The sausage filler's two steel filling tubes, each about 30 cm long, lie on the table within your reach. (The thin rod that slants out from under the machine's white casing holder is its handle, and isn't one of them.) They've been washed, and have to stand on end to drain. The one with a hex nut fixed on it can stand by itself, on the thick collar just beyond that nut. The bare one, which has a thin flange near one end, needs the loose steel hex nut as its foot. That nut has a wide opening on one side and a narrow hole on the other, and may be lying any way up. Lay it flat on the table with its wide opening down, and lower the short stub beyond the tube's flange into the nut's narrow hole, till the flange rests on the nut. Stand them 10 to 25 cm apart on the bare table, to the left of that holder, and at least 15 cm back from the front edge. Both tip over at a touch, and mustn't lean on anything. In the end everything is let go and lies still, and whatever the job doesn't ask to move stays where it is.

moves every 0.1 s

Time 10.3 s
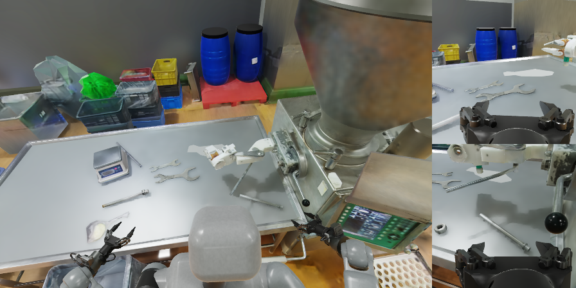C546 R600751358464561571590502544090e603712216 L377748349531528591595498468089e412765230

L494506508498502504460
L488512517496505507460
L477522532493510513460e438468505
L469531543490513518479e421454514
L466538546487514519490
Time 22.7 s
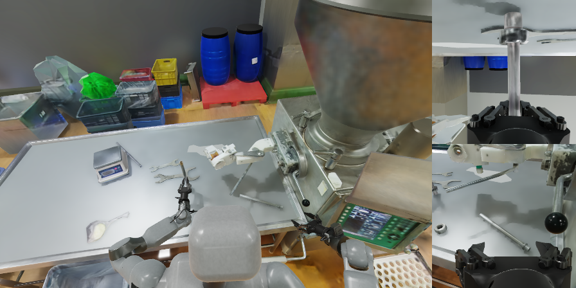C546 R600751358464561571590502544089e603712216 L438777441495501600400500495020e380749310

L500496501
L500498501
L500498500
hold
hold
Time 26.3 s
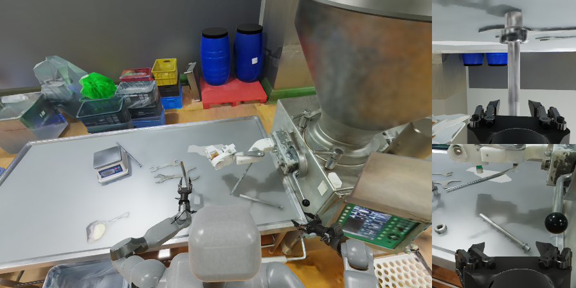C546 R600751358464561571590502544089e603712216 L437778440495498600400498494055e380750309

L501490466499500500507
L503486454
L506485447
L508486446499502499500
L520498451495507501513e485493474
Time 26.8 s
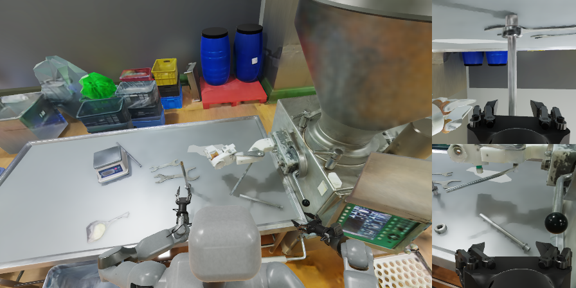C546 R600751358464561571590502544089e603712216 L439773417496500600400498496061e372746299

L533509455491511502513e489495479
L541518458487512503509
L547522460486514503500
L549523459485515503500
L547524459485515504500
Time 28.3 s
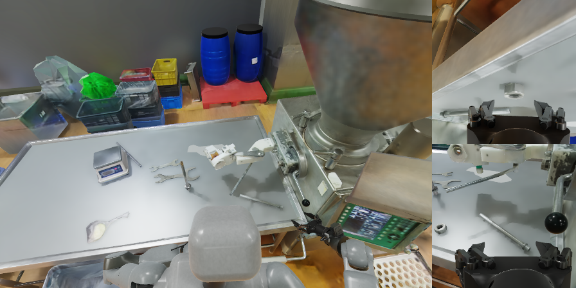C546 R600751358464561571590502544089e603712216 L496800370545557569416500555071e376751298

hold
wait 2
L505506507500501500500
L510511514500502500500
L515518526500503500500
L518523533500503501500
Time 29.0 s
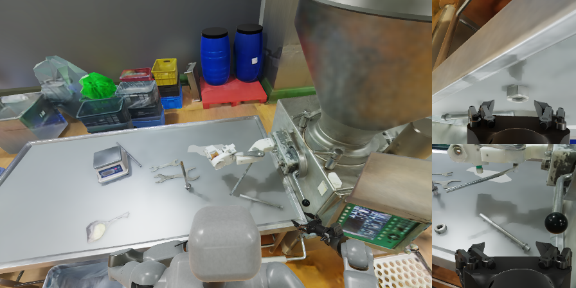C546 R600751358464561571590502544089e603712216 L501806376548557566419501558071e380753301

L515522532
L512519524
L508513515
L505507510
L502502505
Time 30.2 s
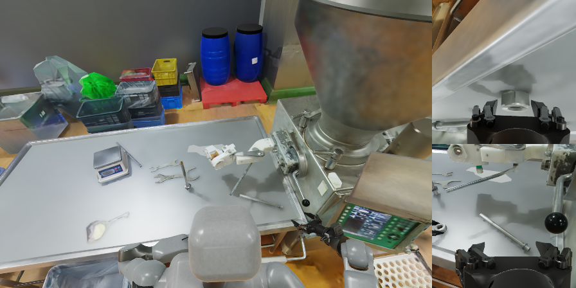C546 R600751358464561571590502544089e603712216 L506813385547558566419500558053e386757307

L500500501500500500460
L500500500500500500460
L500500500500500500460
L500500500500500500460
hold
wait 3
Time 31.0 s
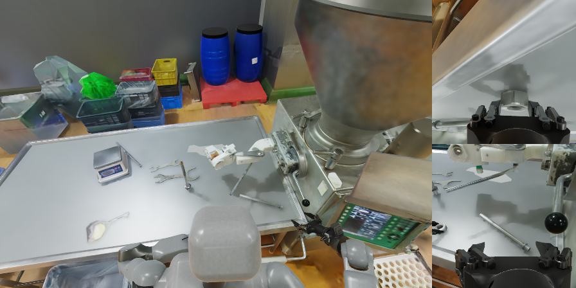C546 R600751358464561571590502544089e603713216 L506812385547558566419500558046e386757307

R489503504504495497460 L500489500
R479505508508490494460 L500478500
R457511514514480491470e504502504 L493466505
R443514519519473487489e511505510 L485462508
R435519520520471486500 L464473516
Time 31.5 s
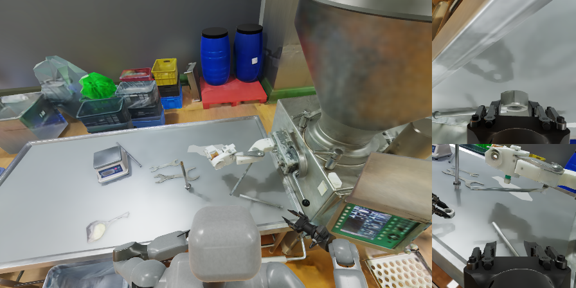C546 R583755364452550572570473566050e606714219 L500802387548558566419500558046e381752307

R434517522521470486500 L450484521501501499490
R438518522520471485500 L438495526
R444518522520472484500 L440496527501501500490
R452520523520472482500 L440498526
R458522524519473479500 L438498527e478472478
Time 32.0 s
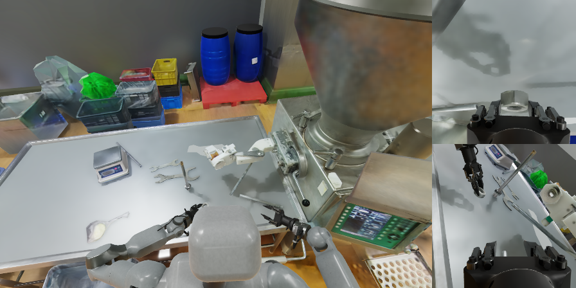C546 R556764374432542560519431570050e619719238 L471799398550558565420501561046e365734298

R465523525519474477500 L447502523501500500490e485481482
R469523525520475475500 L454507520
R479527525521476473500 L470517512
R483528525521477471500 L481523508
R491530525520479470500 L493527502
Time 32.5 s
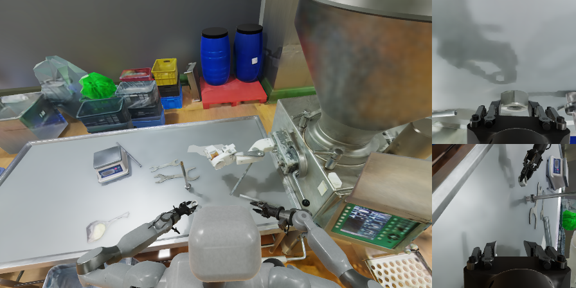C546 R545778387432554550458416534050e630714266 L454806404550557566420500560046e362730293

R495528524520479470500 L498526500
R500527522518478471500 L501518499
R502525519516477472500 L501512499
R507522517512476472500 L501505500
R509521514509475473500 L502502499
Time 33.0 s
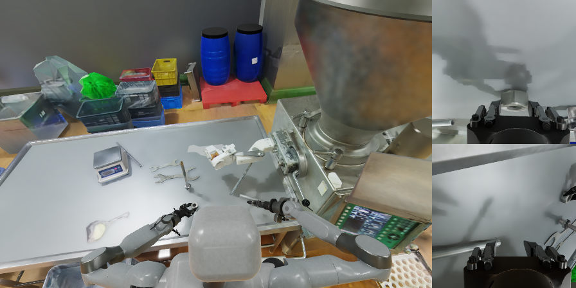C546 R546790397443569545419443485050e632691296 L453812404549557565420500560046e363733294

R512516515507474474500e486460554
R513513514505473474500e482467549
R515506515502472475500
R517503513499471476500
R521498514497471476500
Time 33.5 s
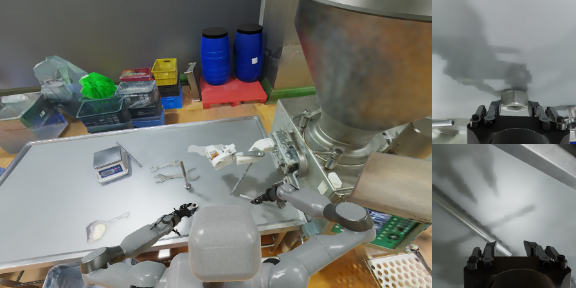C546 R554795403460588524422481441050e620673320 L454812404549557566420500560046e363733294

R522496512494471476500
R522494512494472476500e442455554
R523495512494472476500e435459551
R523495510494474477500
R520495511495477480500
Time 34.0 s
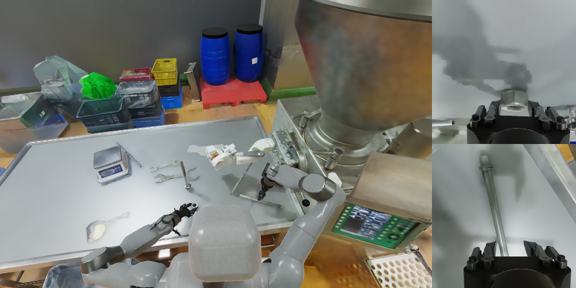C546 R565792407490600503454498411050e595656341 L454812404550557566420500560046e363733294

R513499506496484486500
R508500504497490491500e470492516
R504501501498495496500e482494508
R503500500
hold
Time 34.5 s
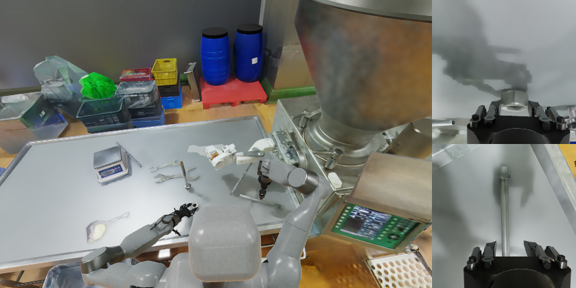C546 R568792409501600499466500406050e585653346 L454812404550557565420500560046e363733294

hold
hold
hold
L499500500500500500519
L499500500500500500519
L500500500500500500517
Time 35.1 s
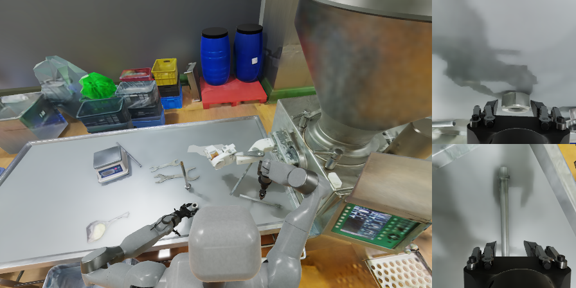C546 R568792409501600499466500406050e585653346 L454813403550557565420500561061e363733294

L499498502500500500505
L499498502
L499498503
L499499502
R501510501 L495494495
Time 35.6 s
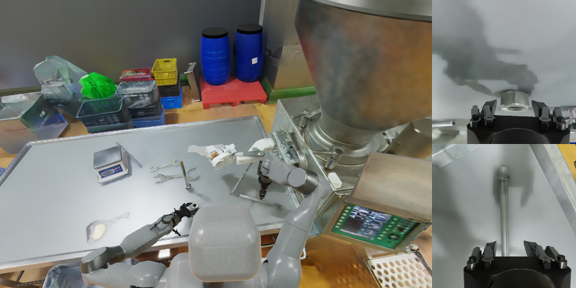C546 R568792409501600499466500406050e584654347 L453812404550557565420500561064e362731293

R502521502 L491488489
R503536502500499500500 L483478479
R503545502 L479470471
R503542499 L476467467
R501535498 L479466466
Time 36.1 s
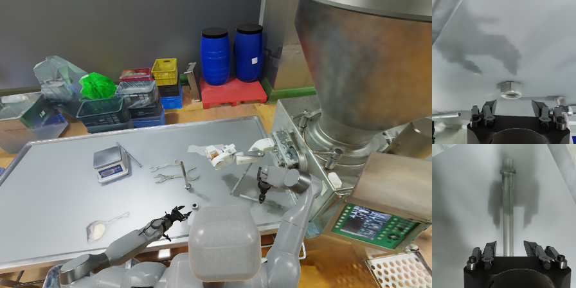C546 R569809410502600499467500406050e584663353 L443800392549558565420500560064e356716283

R500522500 L481470469
R500514500 L484473473
R499505502e496502503 L489482481
R499502502e496500502 L494488488
R501500502 L499495494
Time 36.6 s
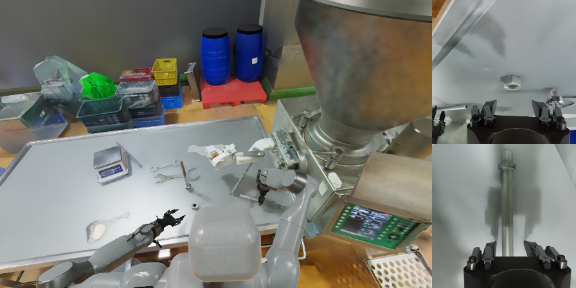C546 R569814409501600499467499406050e583667355 L436790382549558565420500560064e353701273

R501500502 L500498497
L501500498
hold
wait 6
R500500500500500500460
R500500500500500500460
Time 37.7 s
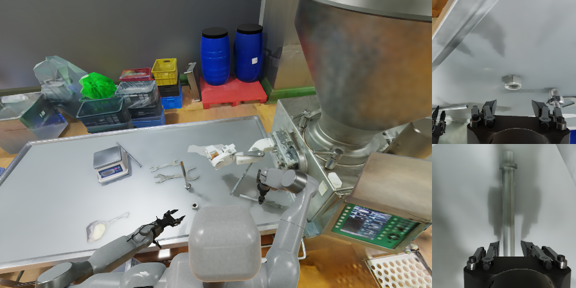C546 R569814410501600499467500406029e583667355 L436790381550557565420500561064e353700273

R500500500500500500461
R500500499500500500480
R500500499500500500482
R500500499500500500481
R500500499500500500481
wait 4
R500488498
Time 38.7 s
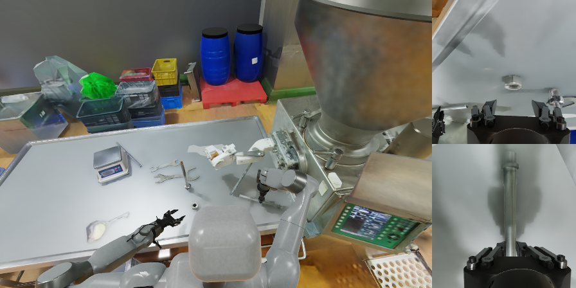C546 R569814409501600499467500406019e583666354 L436790381550557565420500561064e353700273

R500477497
R494464492502499499490
R487457485503499499490
R469464469504499500490
R458473460506499500490
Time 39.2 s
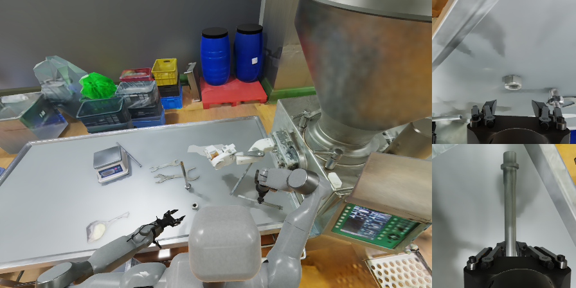C546 R563799399504600503467504406019e585652345 L436790381550557565420500561064e353700273

R449480452505496502490e494466478
R449481456506496503490e488468481
R452482461506494505490
R449482462505492509490
R444481467505490515490
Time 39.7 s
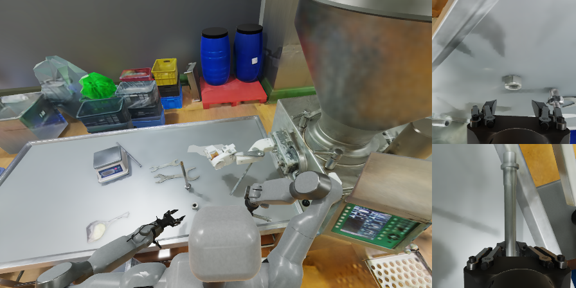C546 R538791377491599512475509403019e587642335 L436790381550557565420500561064e353700273

R441480469504488519490e521496478
R442480475504487523490e527505480
R443480478504487525490
R449482487505491524490
R451483493505494524490
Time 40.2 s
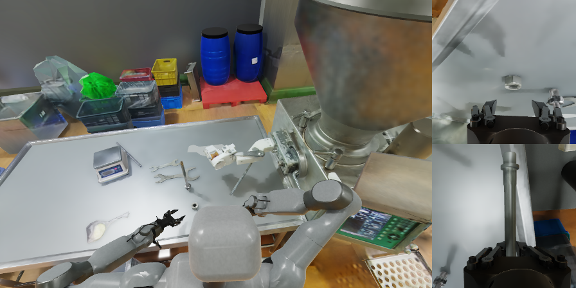C546 R509782365450586512493510401019e600647329 L436790381550557565420500561064e353700273

R452484503506499523490
R451484509506503523490
R450483517507507524490
R451483523508511524490
R452483531508516525490
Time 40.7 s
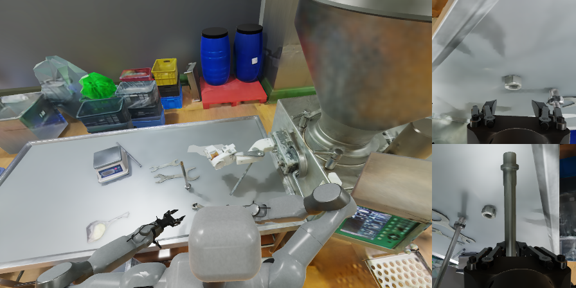C546 R484772374422555531475518405019e606665336 L436790381550557565420500561064e353700273

R451484536507519525490
R454487538506521523490
R454488537506521522490
R452488535506520522490e458576543
R450489535507520522490e451584535
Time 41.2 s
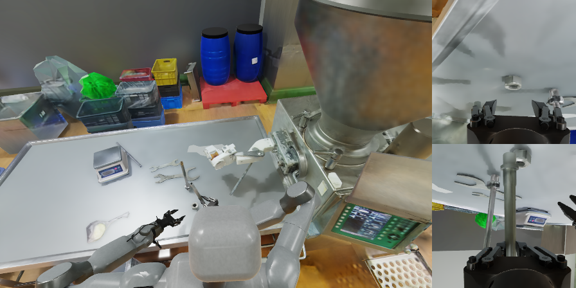C546 R464762397428516568433511426019e592694355 L436790381550557565420500561064e353700273

R457496530505518519490
R462505523504514516490
R475514512502507509490e475557500
R485522503501501504490e495548490
R498519502
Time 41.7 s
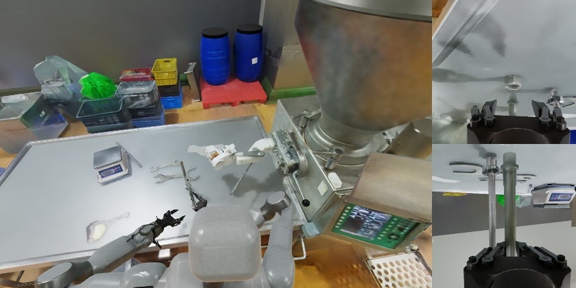C546 R451767404438500579421500438019e577722359 L436790381550557565420500561064e353700273

R502514504
R500503502e504513493
R498499501e504510494
R501498502
R500497502
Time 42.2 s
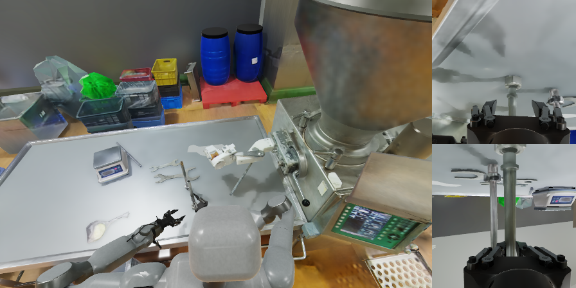C546 R451770404438500579421500438019e578726357 L436790381550557565420500561064e353700273

R500497502
R500497502
R500498502
hold
hold
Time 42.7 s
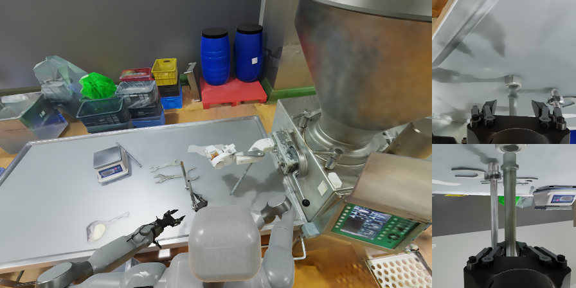C546 R451770405439500579421500439019e578727356 L436790381550557565420500561064e353700273

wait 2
R500501499
R499502498
R500504498
R499504498e506516490
R499505499e508519488
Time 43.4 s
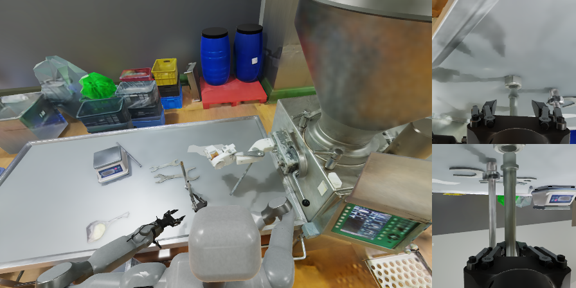C546 R451770404438499578422500438019e579729355 L436790381550557565420500561064e353700273

R503507501
R503507501
R500504499
R499504499e503512492
R499505499e504514490
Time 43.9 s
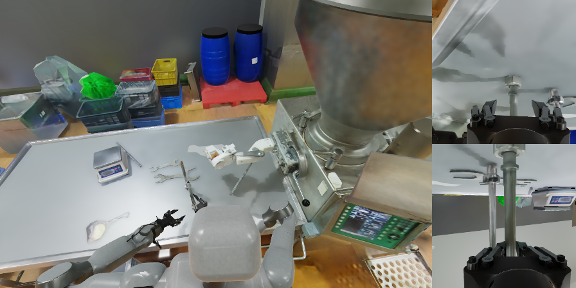C546 R451772404438499579421500438019e581734352 L436790381550557565420500561064e353700273

R502507501
R502507501
R501505500
R500505498e502510492
R499505498e503512491
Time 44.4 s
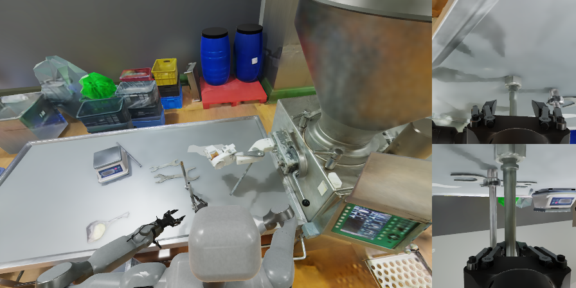C546 R451774404438499579421500438019e582737350 L436790381550557565420500561064e353700273

R501506499
R501505500
R500504500
R500503500
R499503499e502509493
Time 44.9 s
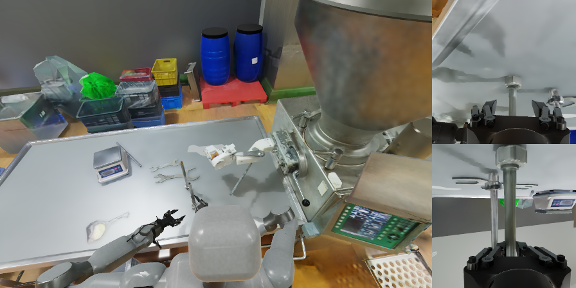C546 R451776404439499579421500439019e582740348 L436790381550557565420500561064e353700273

R499504498e502511492
R501505500
R501506500
R501507500
R501508499
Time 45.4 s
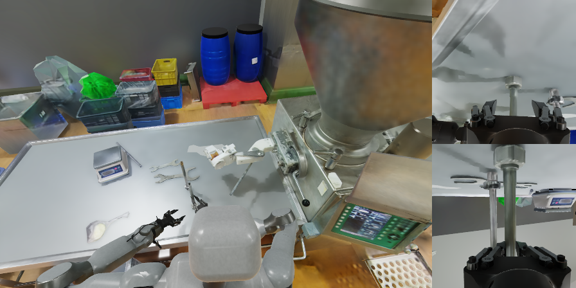C546 R451776404439498579421500438019e583742346 L436790381550557565420500561064e353700273

R500500500500500500490
hold
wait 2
R500501500500500500531
R500501500500500500531
R500501500500500500527
